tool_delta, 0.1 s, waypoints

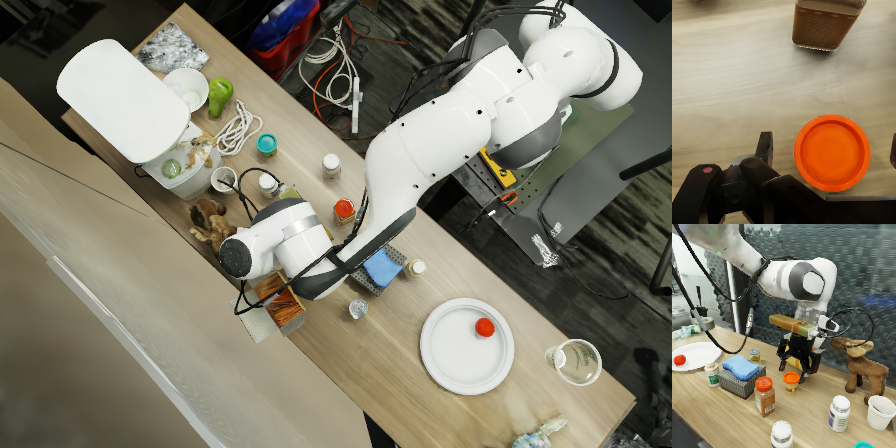R -62 1104 178, 32 92 25, 61 1 -80, 75. Camera 1165, 0 98 19, 100 0 0

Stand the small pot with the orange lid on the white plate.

R492503509499497499501
